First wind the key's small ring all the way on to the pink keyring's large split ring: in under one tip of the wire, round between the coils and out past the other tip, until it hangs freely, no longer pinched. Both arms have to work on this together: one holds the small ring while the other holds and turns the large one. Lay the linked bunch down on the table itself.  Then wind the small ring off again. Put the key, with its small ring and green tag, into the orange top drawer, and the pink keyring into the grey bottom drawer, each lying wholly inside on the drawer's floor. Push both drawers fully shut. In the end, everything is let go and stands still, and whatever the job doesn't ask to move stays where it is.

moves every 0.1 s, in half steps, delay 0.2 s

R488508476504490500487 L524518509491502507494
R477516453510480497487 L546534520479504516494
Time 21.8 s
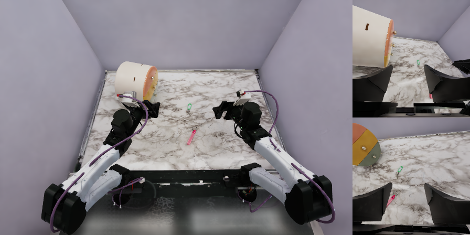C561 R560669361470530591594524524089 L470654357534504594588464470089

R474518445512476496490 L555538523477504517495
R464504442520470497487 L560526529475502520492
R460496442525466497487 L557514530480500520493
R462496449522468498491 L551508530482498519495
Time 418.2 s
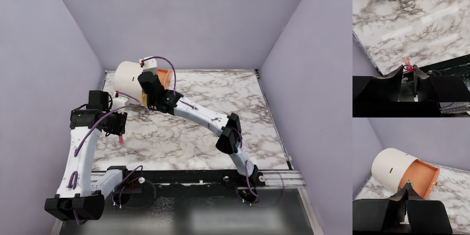C561 R468640383474519595596499527002 L437665326514589543596500471030

R507530554498506495499
R510532540498504495499
R513532527496504494499
R516532519497506497499
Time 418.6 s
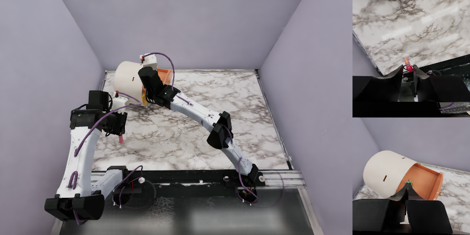C561 R467645393475520595597500525002 L437665326514589543596500471030

R518530513495506496499
R519534507493508495499
R521538501489510496499
R523542496487510495499
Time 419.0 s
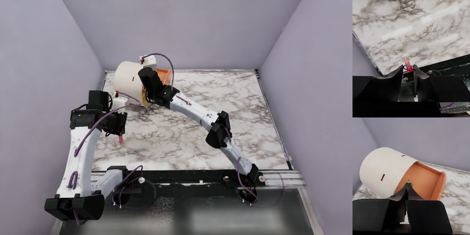C561 R466648394474522594596499526002 L437665326514589543596500471030

R523538496488510493499
R521534495489510494499
R523530496489512494499
R523528496489512496499
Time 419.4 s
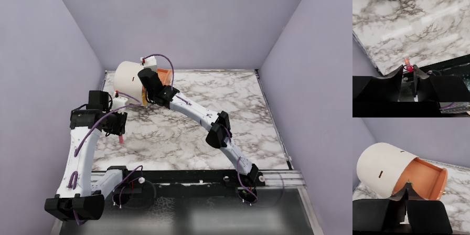C561 R467651393475527593597499526002 L437665326514589543596500471030

R524526494489512496499
R522532493488512493499
R522534493488512491499
R519534494491510490499
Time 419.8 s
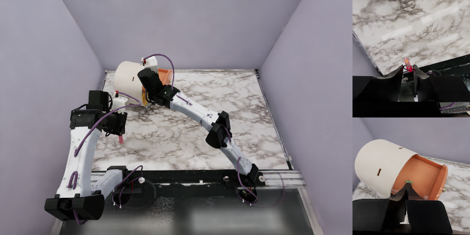C561 R468652392476530592597501524002 L437665326514589543596500471030

R519532496493510491499
R517530500495510492499
R516526502497510492499
R514522503498510493499
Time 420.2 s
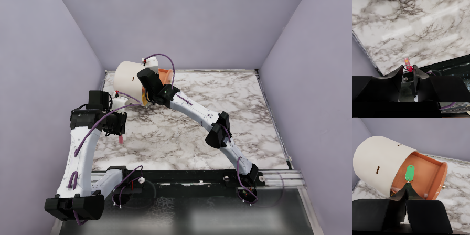C561 R469653391477533592597501524002 L437665326514589543596500471030

R514522503498510493499
R514520503498508493499
R510520502498506495499
R504518500
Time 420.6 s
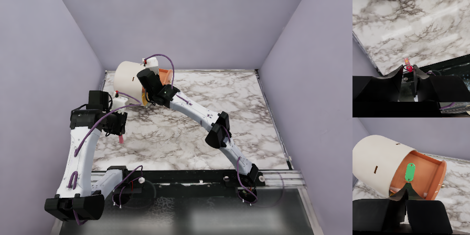C561 R470653391480533592598500521002 L437665326514589543596499470030

R502516501
R500514500
R498514499
R498510499
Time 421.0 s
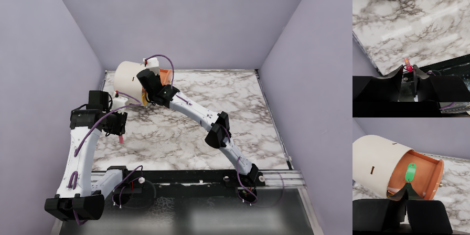C561 R471654391483534593598499519002 L437665326514589543596499470030

R498496499
R498478499502498505499
R497472501503498508499
R497470501505498508499
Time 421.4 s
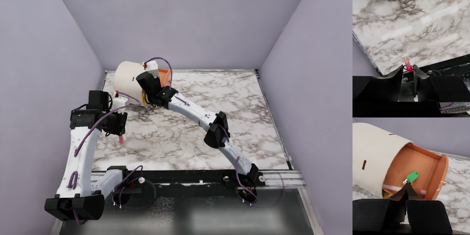C561 R471660391484537591598495519002 L437665326514589543596499470030

R497470501506498507499
R499470502506500507499
R502468501504500506499
R502468501504500506499
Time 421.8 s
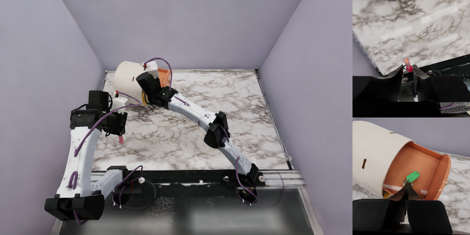C561 R470660391483538591598496520002 L437665326514589543596499470030

R502470501504500506499
R502470501504500506499
R502472501504500506499
R503476499
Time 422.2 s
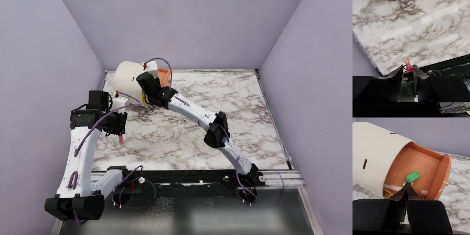C561 R470660391483537591598496520002 L437665326514589543596499470030

R502484501
R502496501
R500510500
R499514502
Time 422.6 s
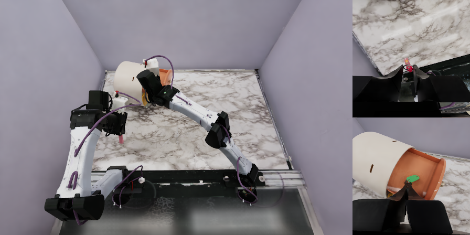C561 R471655391482534592598499520002 L437665326514589543596499470030

R499514502
R500514500
R500514500498500495514
R500514500497500497507
R500514500497500497505
R499514502
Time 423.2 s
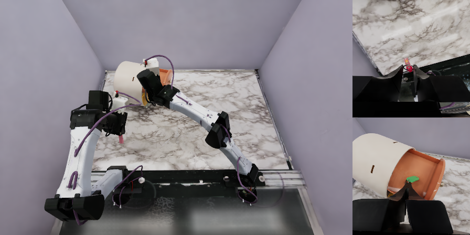C561 R470655391482534592598500520007 L437665326514589543596499470030

R500512500
R500512500
R500516500
R499518502
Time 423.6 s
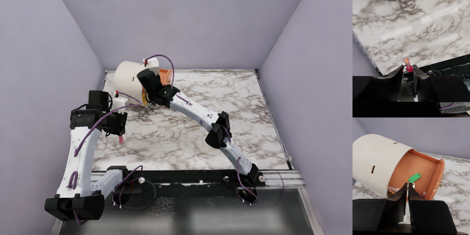C561 R471654391481534592598500520005 L437665326514589543596499470030

R497518501499500497505
R497514501499500497505
R497514501
R499514502
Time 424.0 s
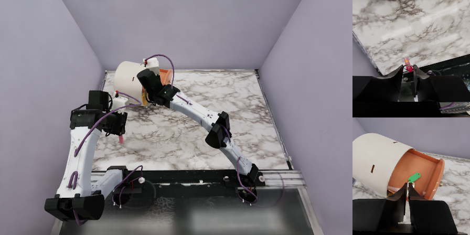C561 R471654391482535592598499520008 L437665326514589543596499470030

R499512502
R499508502
R500496500
R499486497
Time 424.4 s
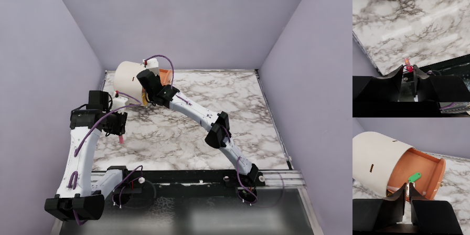C561 R471655391482535592598499520010 L437665326514589543596499470030

R500474496
R503462493
R512452490504496501500
R520452486506490500500
R532448482512480502506
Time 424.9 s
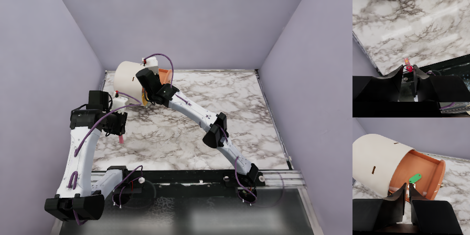C561 R470653391482535592598499520010 L437665326514589543596499471030

R541404481524470511506
R544352485535462526507
R531356492533470525500
R526362499535470526500
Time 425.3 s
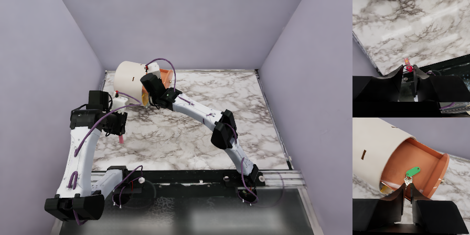C561 R474659387476539589595493529015 L437665326514589543596499471030

R510394502526478521500
R506432496519482512500
R503436497515490510500
R504440495514494509500
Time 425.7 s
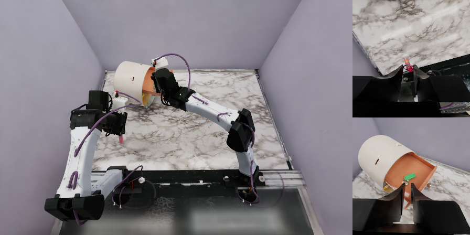C561 R478648387462527589592497540017 L437665326514589543596499471030

R508442495512496509500
R510444495510498508500
R510446495510498508500
R510456497508500507500
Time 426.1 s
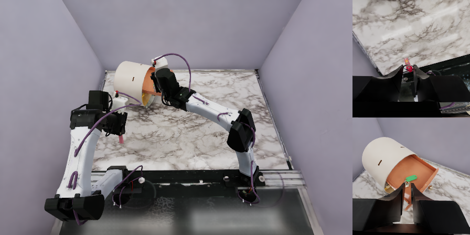C561 R477647387459525588590497543017 L437665326514589543596499471030

R507472498504500506500
R504496501
R499516502
R497524501495500496500
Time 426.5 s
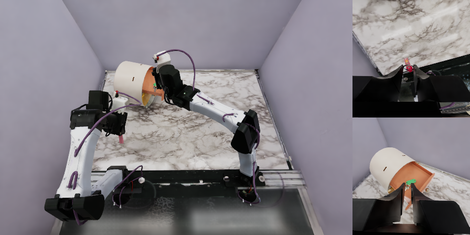C561 R479638387458518589590500543017 L437665326514589543596499471030

R497522501
R497518501
R497518501
R497518501
